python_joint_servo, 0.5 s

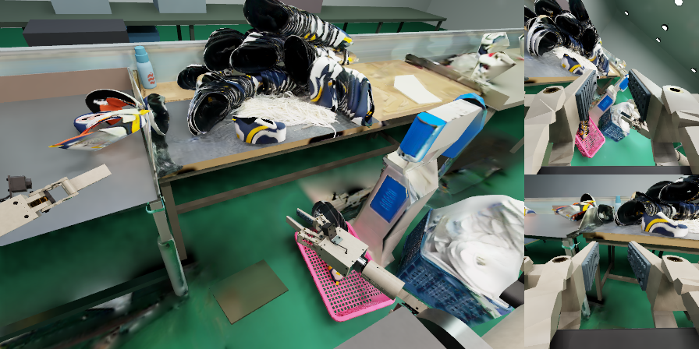R joints 84 -88 66 107 -42 -12 -142, 467 -324 102, 95 28 -15, 29 -96 0, 31. L joints -122 -94 120 -114 -51 50 -13, 573 74 296, 41 -91 2, -69 -30 66, 34. Base. Head -26 45. Camera 164 -25 631, 63 -37 -69, -43 -90 9
right.servo_j([1.469, -1.532, 1.148, 1.873, -0.732, -0.202, -2.484])
right.gripper.move(0.031)
left.servo_j([-2.130, -1.633, 2.088, -1.988, -0.882, 0.873, -0.220])
left.gripper.move(0.034)
base.move(0.000, 0.000, 0.000)
head.move(-0.449, 0.779)

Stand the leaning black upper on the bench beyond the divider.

right.gripper.move(0.030)
base.move(0.019, 0.016, 0.002)
